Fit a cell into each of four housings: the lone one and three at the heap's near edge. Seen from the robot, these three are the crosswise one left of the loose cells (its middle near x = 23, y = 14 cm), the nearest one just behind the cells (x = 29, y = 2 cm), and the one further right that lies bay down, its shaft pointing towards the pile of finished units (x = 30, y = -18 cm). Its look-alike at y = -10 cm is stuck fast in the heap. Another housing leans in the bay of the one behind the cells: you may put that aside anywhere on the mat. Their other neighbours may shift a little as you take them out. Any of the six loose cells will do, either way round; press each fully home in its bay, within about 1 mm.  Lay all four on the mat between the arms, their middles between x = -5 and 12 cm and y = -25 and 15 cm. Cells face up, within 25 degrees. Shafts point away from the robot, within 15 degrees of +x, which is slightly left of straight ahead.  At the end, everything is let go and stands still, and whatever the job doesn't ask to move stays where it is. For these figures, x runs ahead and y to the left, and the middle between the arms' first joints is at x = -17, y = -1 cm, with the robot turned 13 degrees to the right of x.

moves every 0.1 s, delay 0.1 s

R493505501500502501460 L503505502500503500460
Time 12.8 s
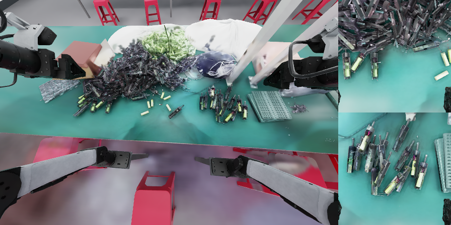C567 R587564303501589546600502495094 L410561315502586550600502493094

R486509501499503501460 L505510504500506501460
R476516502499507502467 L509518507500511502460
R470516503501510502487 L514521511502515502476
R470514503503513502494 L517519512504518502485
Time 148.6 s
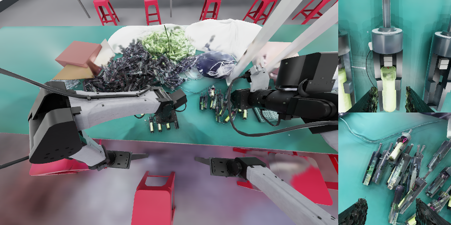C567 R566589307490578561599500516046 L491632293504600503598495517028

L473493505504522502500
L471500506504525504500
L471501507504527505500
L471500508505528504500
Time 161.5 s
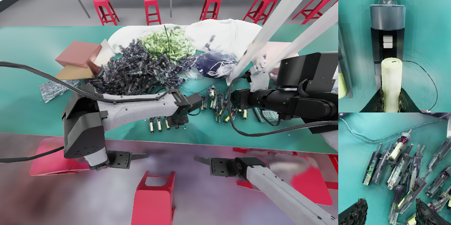C567 R566589307490578561599500516046 L505634290502600501599497516013

L498511501
L498511500
L498510500
L499507500
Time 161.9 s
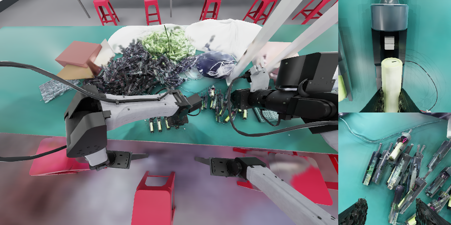C567 R566589307490578561599500516046 L505635290501600500599499516013

L500503501
hold
hold
L501501501500500500514
L501501501500500500508
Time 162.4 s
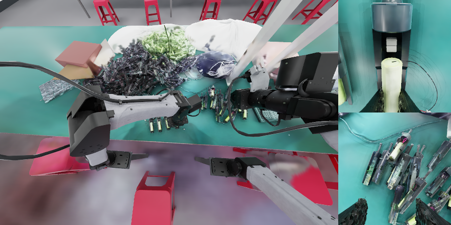C567 R566589307490578561599500516046 L504636290500600500599500516014

L501501501500500500506
hold
L501499501
L501499501
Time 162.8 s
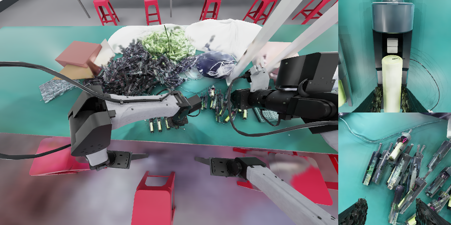C567 R566589307490578561599500516046 L504637290499600500599501516021

hold
L501496502500500498505
L500493503501500498505
L499488507502500497500
L498483511503500496500
L498481514503500495500
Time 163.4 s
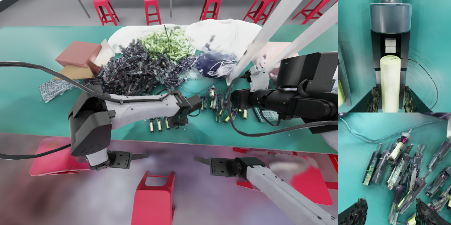C567 R566589307490578561599500516046 L505637290500600500599500516025

L498480516503500494500
L500480513503501495500
L501480509503501495500
L502481507503501495500
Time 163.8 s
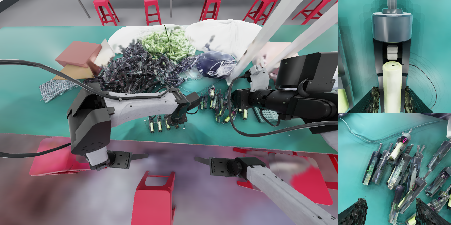C567 R566589307490578561599500516046 L504636292501600500598499517025

L501482506503501496500
L501482506503501496500
L501482506503501496500
L500483505503501496500
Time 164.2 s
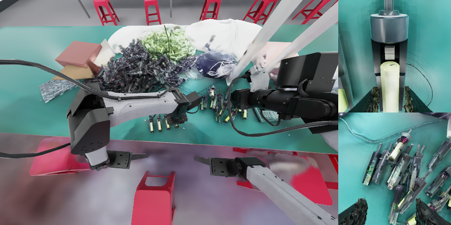C567 R566589307490578561599500516046 L504635293502600501599498517025

L500488503502501497500
L499496501
L498503499
L498505499
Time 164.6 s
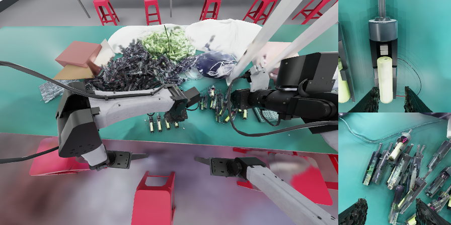C567 R566589307490578561599500516046 L505630294506600503599493516025

L498505499
L498505499
L498505499
L498505499
L498505499
L498505499
L498505499
L498504499499500501484
L499504499499499501484
L499503499499500501491
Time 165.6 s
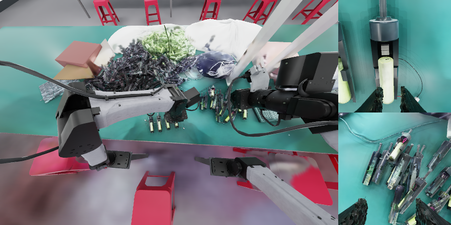C567 R566589307490578561599500516046 L505631294506600503599494516010

L499503499
L499503499
L499503499
L499505499
L498507499499500502500
L497513500498500503500
